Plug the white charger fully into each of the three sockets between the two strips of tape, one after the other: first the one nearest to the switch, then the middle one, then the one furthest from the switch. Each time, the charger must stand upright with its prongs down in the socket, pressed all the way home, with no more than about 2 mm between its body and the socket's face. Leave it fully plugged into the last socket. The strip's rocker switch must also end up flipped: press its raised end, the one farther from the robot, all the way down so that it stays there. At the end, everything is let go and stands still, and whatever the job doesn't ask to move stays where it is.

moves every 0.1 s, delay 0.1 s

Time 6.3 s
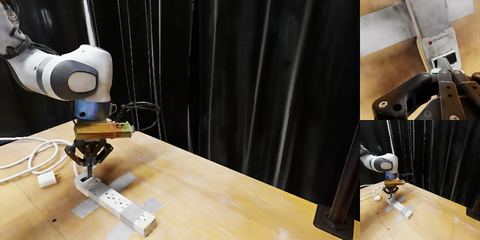C525 R431604375485597480420476444000e402459311

R501511500
R500513499
R500513498
R500513498
R500510498
R500507498
R500504498
R500500498
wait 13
R500496498
R500491498
R499481499
R498471500
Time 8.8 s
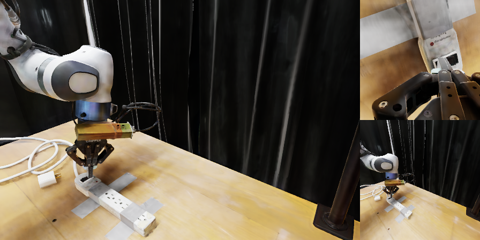C525 R432604375485597480420476444000e402458311

R497467501500499499540
R496466502500498498540
R491474502501493496540
R486482501501489493540
R480489499501484490538
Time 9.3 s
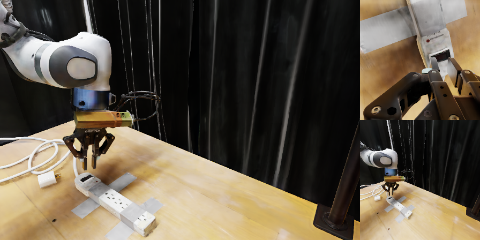C525 R433597375488597479422478441025e400455308

R477493500502480487530
R475495501503478486521
R475495501503478485512
R476494500503478486500
R478493500504478486500
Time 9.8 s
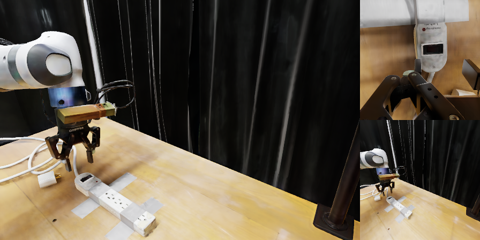C525 R426597376509597478438488422059e393452307

R479493500504478486500
R479493500505478486500
R478493500504478486500
R478493501504478487500
R477493501504478487500
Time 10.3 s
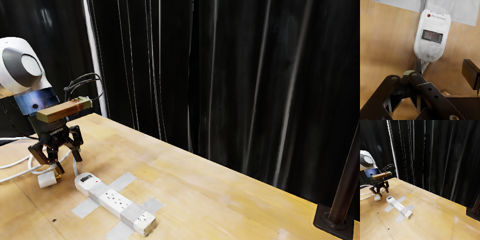C525 R420598376530594484461497408058e387450307

R477493502505478487500
R477493502505478487500
R476493501504478488500
R476493501504478488500
R476493502504478488500
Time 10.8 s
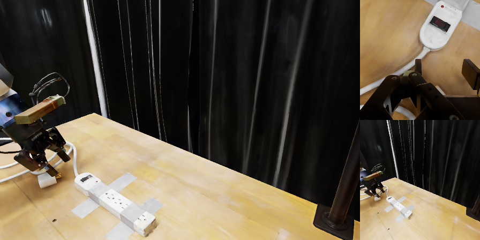C525 R414598376550586498491503400058e380449306

R476493501504478488500
R477492501503478488500
R478492500503478487500
R479491500503479487500
R484491500503485490500
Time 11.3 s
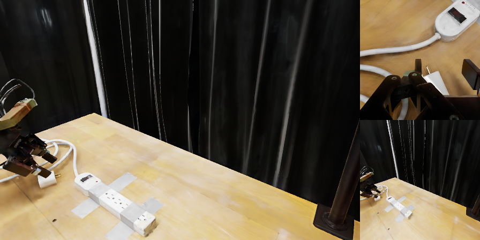C525 R406599377561577518522504403058e375449307

R485492500503487492500
R486492501503488493500
R486493500503488493500
R488493499502491494500
R487494499502492494500
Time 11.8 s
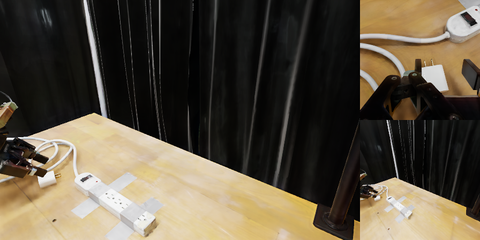C525 R402598378565569532543502410058e371449307

R487494500502491494500
R488495500502492495500
R489496499502494496500
R491496499502495497500
R492497499502497498500
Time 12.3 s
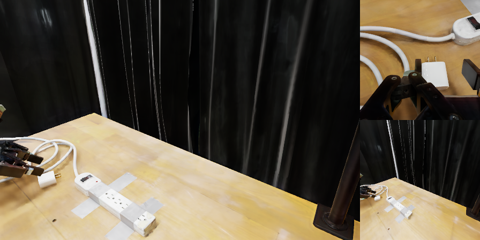C525 R399597378566564539552498415058e369449307

R494497499
R495497499
R495497499
R495498499
R495498499
